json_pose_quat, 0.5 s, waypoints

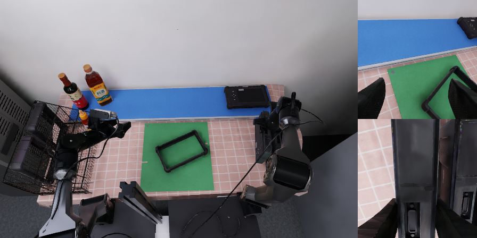R 261 -397 160, 8 -2 -100, -22 -98 0, 35. L 270 197 269, 65 -50 -57, -41 -87 29, 65. Camera -140 -20 965, 51 -1 -86, -5 -100 -2
{"right": {"position": [0.261, -0.397, 0.160], "rotation": [0.005, 0.993, -0.111, 0.043], "gripper": 0.035}, "left": {"position": [0.270, 0.197, 0.269], "rotation": [0.224, 0.878, -0.130, 0.403], "gripper": 0.065}}

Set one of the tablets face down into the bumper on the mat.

{"right": {"position": [0.258, -0.359, 0.179], "rotation": [0.030, 0.991, -0.001, 0.128], "gripper": 0.000}, "left": {"position": [0.264, 0.173, 0.273], "rotation": [0.142, 0.847, -0.225, 0.461], "gripper": 0.075}}
